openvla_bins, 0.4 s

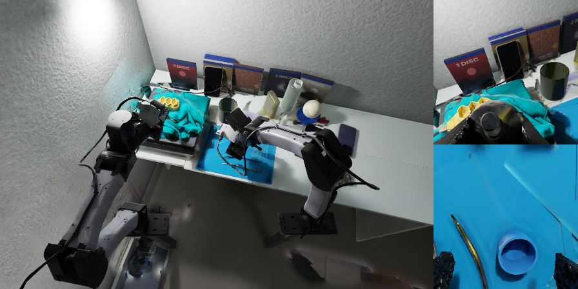R 78 8 1004, -19 23 96, 45 -85 29, 78. L -178 -109 799, 43 -63 65, 84 54 -4, 31. Camera 946, 0 -47 -88

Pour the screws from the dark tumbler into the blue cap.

137 116 145 146 110 169 251 128 128 128 128 128 128 76
